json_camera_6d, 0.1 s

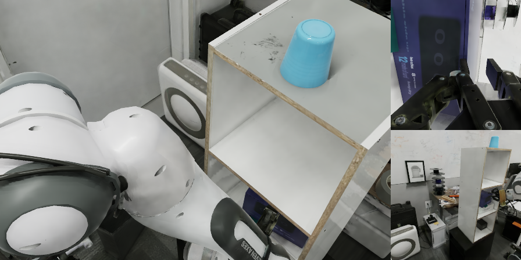R 191 188 937, 53 -41 74, 18 -80 -57, 29. Camera 745, 0 -62 -78
{"arm": {"position": [0.191, 0.188, 0.937], "rotation": [-0.827, -0.439, 0.350, 0.183, -0.800, -0.571], "gripper": 0.029}}

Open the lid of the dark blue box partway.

{"arm": {"position": [0.194, 0.188, 0.941], "rotation": [-0.825, -0.442, 0.352, 0.187, -0.802, -0.567], "gripper": 0.027}}
